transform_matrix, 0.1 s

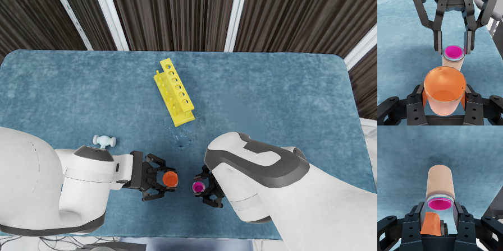R 262 -21 97, -5 60 -80, -100 -9 0, 37. L 274 66 87, 7 -82 -57, -100 -9 1, 41. Camera 137 -12 849, 39 5 -92, 9 -100 -2
right matrix: 0.069 -0.996 -0.054 0.262 -0.797 -0.088 0.597 -0.021 -0.600 0.002 -0.800 0.097; gripper: 0.037
left matrix: 0.059 -0.996 0.069 0.274 -0.570 -0.090 -0.817 0.066 0.819 0.009 -0.573 0.087; gripper: 0.041

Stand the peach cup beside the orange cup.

right matrix: 0.071 -0.996 -0.051 0.275 -0.818 -0.088 0.568 -0.021 -0.570 0.002 -0.821 0.078; gripper: 0.000
left matrix: 0.059 -0.996 0.069 0.274 -0.570 -0.090 -0.816 0.066 0.819 0.009 -0.573 0.087; gripper: 0.001
